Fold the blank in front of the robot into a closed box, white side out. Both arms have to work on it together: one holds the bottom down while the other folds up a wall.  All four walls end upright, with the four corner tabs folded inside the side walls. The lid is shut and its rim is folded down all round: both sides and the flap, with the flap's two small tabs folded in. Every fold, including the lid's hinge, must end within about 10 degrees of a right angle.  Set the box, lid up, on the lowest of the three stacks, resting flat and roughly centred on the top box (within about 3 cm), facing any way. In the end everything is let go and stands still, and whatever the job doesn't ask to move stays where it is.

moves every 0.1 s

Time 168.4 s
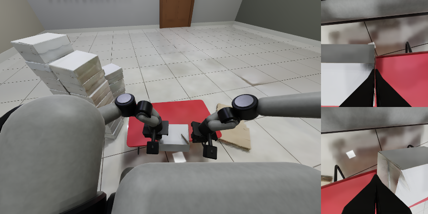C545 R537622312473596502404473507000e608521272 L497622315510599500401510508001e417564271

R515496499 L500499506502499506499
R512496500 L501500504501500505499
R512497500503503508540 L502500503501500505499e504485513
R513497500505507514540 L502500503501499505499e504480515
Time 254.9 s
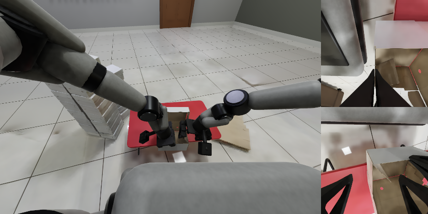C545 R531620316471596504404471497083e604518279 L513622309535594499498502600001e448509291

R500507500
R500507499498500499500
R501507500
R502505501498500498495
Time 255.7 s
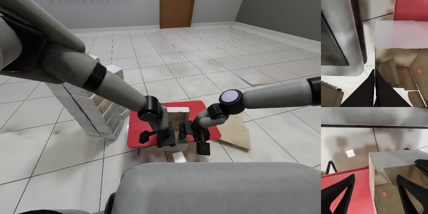C545 R531622316477597499403477497074e602519283 L513622309535594499498502600001e448509291

R503501501500500493494
R502500501500500492494
R502501501501500491494
R501502500501500491494
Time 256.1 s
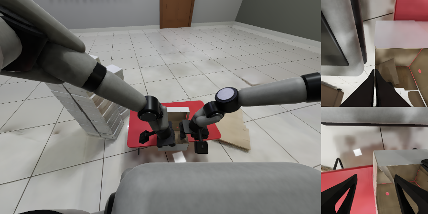C545 R532622317488599501401488497065e600519285 L513622309535594499498502600001e448509291

R501503499500500491494e496503507
R500502497499500491494e496504507
R498501499500500492494
R497501498500500496494
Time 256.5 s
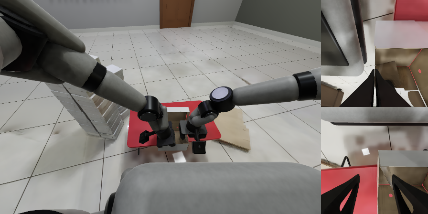C545 R533623317500600501400500497057e598519287 L513622309535594499498502600001e448509291

R498501498500500499494
R500501499500500500494
R500501499500500500494
R500501499500500500494
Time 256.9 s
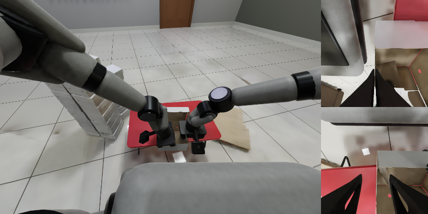C545 R532623317500600501400500497048e598519287 L513622309535594499498502600001e448509291

R500501499500500500494
R500500500500500500494
R500500500500500500494
R500500499500500500494
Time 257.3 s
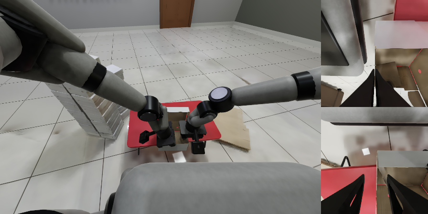C545 R532623317500600501400500498039e598519287 L513622309535594499498502600001e448509291

R500500500500500500494
R500500499499500500494
R500500499500500500494
R500499500500500500494
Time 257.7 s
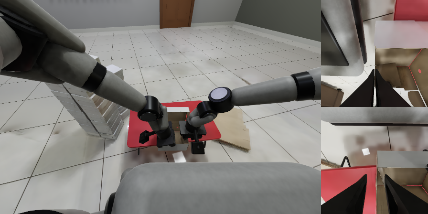C545 R532623317500600501400500498031e598520287 L513622309535594499498502600001e448509291

R500499500500500500494
R500499500500500500494
R500499500500500500494
R500499500500500500494
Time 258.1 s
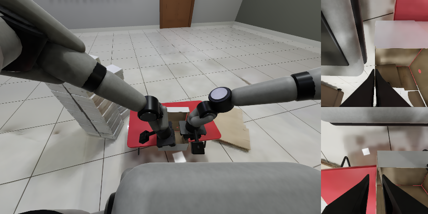C545 R532623317500600501400500498022e598520287 L513622309535594499498502600001e448509291

R500499500500500500494
R500499500500500500494
R500499500500500500494
R500499500500500500494
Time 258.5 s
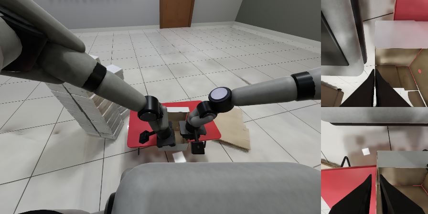C545 R532623317500600501400500498013e598520287 L513622309535594499498502600001e448509291

R500499500500500500495
R500499500500500500495
R500499500500500500495
R500499500500500500495
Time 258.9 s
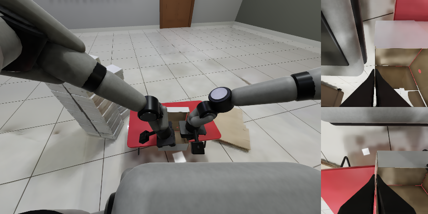C545 R532623317499600501400499498003e598520287 L513622309535594499499502600001e448509291

hold
hold
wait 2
R501499500500500499507
hold
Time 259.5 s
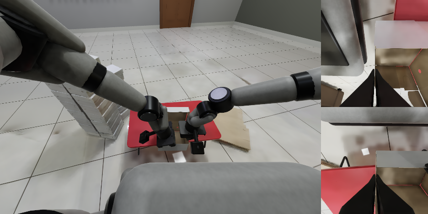C545 R532623317499600501400499497002e598520287 L513622309535594499499502600001e448509291

hold
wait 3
R501500505 L500499504
R501500509 L500499509
R500499514 L499499515
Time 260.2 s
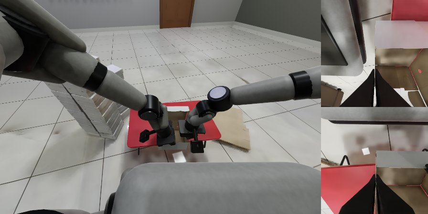C545 R532623319500600502400500497002e597520288 L513621311535594499498502600001e448510291

R500499515 L499500517
R500500512 L499500513
R500500512 L499500513
R499500513 L499500514
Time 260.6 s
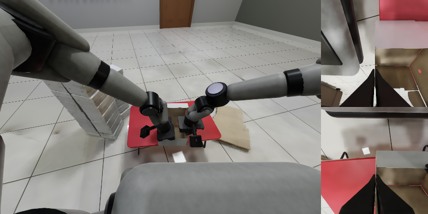C545 R532623324500600502400500497002e596521290 L513621316535594499498502600001e449511292

R500500511 L498500512
R500500504 L499500506e506497501
Le505496501
R499499499499500501520 L500499501500500500518
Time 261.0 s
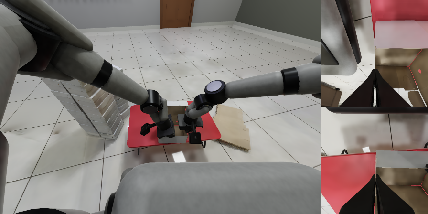C545 R532623326501600502400501497005e595521291 L513621319535594499498502600003e451511293

R498499499499500501520 L499499501500500500518
R498499501499500501513 L499499500500500500514
hold
R499498502
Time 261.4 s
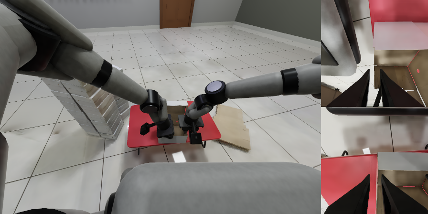C545 R533623326501600500400501497020e595521291 L512621319535594499498502600018e451510293

R497498501 L501499499
R498498500
R499499500
hold
R499493500 L501493499
R499487500 L501487499
R501483501 L500483500
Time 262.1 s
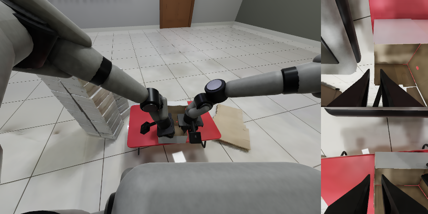C545 R531621325499600499400499497020e595521291 L513619319535594499499502600018e451509292

R502481502 L500482500
R503484501 L498484502
R503484501e506494493 L497489502499497500500
R503483501e506494492 L496494500498494500500
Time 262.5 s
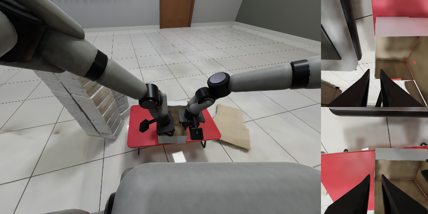C545 R531615326499600500400499497020e596518289 L512615318535594499496503600018e450506290

R503483501 L494496499497492500500
R504485499 L495496500497492499500
R503483500 L496495501497492499500
R503487501 L497496501498495500500
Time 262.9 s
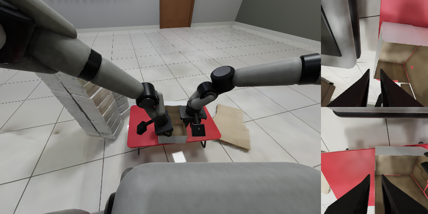C545 R532610326499600500400499497020e597515287 L510614318536593497487508599018e448506288

R502487501501500500495 L498497500498495500500
R502485501501500500495 L497497500498493499500
R501481502501500499494 L496497500498492499500e487504496
R500481502501500499494 L494497500497492499500e487505496
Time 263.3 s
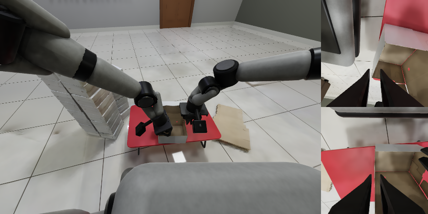C545 R531604326499600500400499497013e597513285 L509613317537593498479511597018e446506287

R500483502501500499495 L495498499496492499500
R501488501501500499495 L496499499497495500500
R501488501501500499495 L497498500498495500500
R499486501500500500495 L497497500498493499500
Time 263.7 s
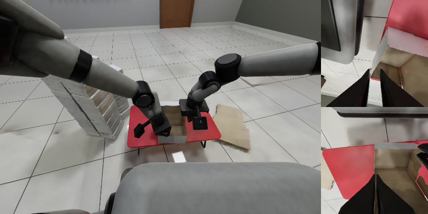C545 R531600327499600500400499497001e597511284 L507613317538593497471515595018e444506286

R497483503 L495497499497492499500
R498483504 L495497499496492499500e487505496
R498484503 L495498499496492499500e487507496
R500488503 L496499499498495499500
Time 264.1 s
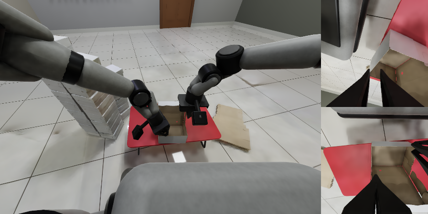C545 R529594327498600500400498497000e596509284 L506612317539592497462519591018e440507285

R499490506e501500501 L495499498498495500500
R498489508e499501504 L496498498497493500500
R495489509 L494498499496492500500
R496491507 L494498500497492499500e488506495
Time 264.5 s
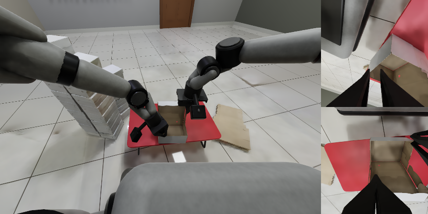C545 R527590330499600500400499497000e596509285 L504611316540591497455523586018e438508283

R494489508 L495498500497492499500e486507495
R495493511 L494499498496492499500
R495497514 L494499498496492500500
R494498514 L495498500497492500500
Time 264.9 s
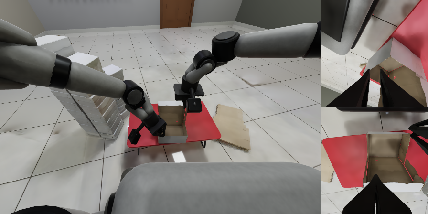C545 R524588335499600501400499497000e593509288 L502611315542591497446527580018e435509281

R494500512 L494498500497492499500
R494500512 L494498499496492499500e488506494
R497500508 L496499499498495500500e489507496
R497500508 L496500498497495500500
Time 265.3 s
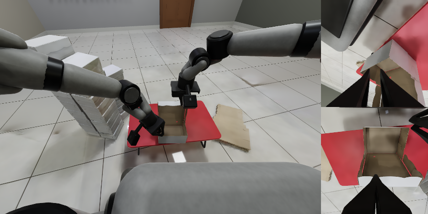C545 R522588339499600501400499497000e590511291 L501611315543590497440531574018e432511279

R496501511 L494500498496494500500
R495501515 L493498501497492499500
R494502513 L493498500497492499500
R495502513 L493499500497492500500
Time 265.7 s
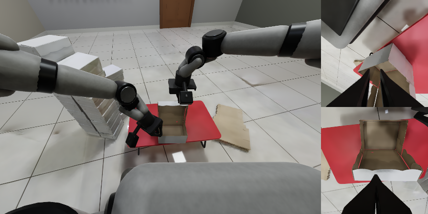C545 R520588344499600501400499497000e587513294 L499610315544590497434535566018e430511278

R497501508 L496500500498495500500e491506496
R497501509 L495500500498495500500e491507496
R496500512 L494500499496493499500
R495501514e494511510 L492501498496492500500
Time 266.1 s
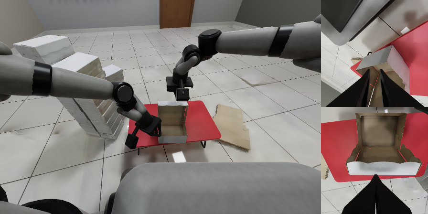C545 R517588348499600500400499498000e585515297 L498610315545589497429538560018e428512276

R495502513e494511509 L493500500497493500500
R497504512 L493500500497493500500
R499503509 L494500500497495500500
R500500505 L492501499496491500500
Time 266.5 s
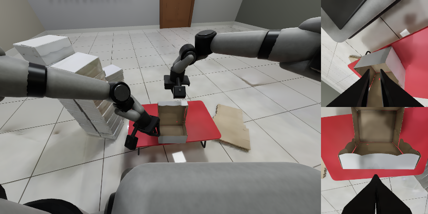C545 R515589352498600500400498497000e582518300 L497610314546589498425541552018e427512274

R501499502 L489501499494487499500
R503500502 L488501500494487499500
R503500502 L489501501495489500500
R502500502 L490502500495489500500
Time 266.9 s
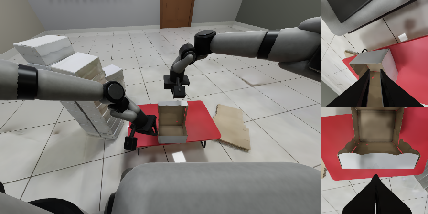C545 R515589352499600500400499497000e582518300 L494609315548588499419545537018e425512272

R502500502 L490502500495490500500e492504492
L490503500496491500500e492504492
L491501500496492499500
L493500500496492499500
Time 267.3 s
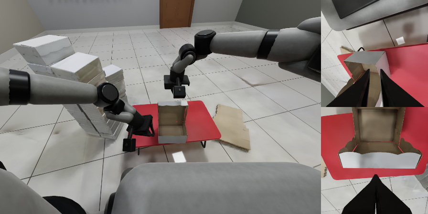C545 R516589352499600500400499497000e582518300 L491610314549587499416548524018e423513270

L493500500497492500500
L492501500497492500500
L493500501497492500500
L494501500497495500500
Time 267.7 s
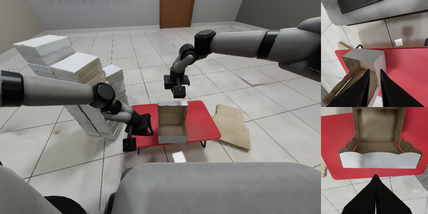C545 R516589352499600500400499497000e582518300 L490610315550587501414549515018e422513268

L493502500497495500500
L492502499497493499500
L492501499497492500500
L492502498496492500500
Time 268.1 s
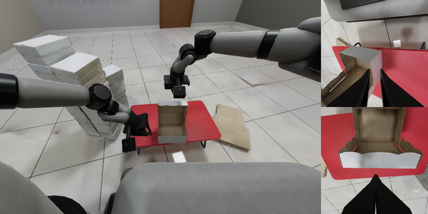C545 R516589352499600500400499497000e582518300 L488610315551586502414550505018e422513266

L493502499496493500500
L494502499497494500500
L494502499499496500500
L495502499
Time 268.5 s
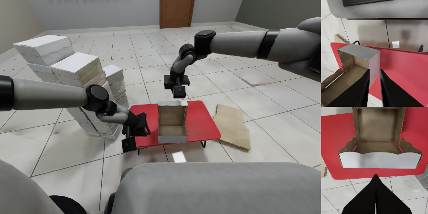C545 R516589352499600500400499497000e582518300 L487610315551586503414551499018e421513265

L497501499
L498501499
L499501499
hold
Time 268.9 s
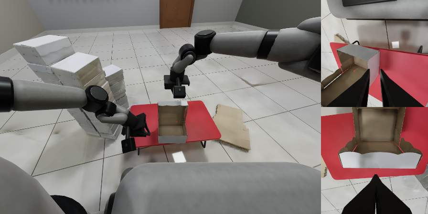C545 R516589352499600500400499497000e582518300 L487611314551586503414551498018e421513265

hold
hold
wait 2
R499504501 L500500499500499498540
R497510502 L500501499501498496540
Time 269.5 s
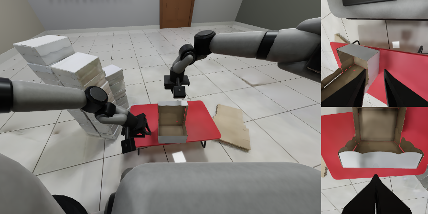C545 R516590353500600501400500497000e582519301 L486611315552585504415552498041e421514265

R495514502 L500503498501498495540
R494513501 L500504496501498495540
R496507495 L501505495501497493528
R498502490 L502505495502495491513
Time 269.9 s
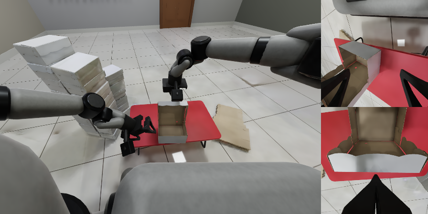C545 R514594353500600501400500497000e581521302 L486612315559580509420560496089e420515263

R499501485 L501505494501496492500
R501501484 L501505494500497494500
R502500484 L501503497501498495500
R502500485 L501503496501498495500
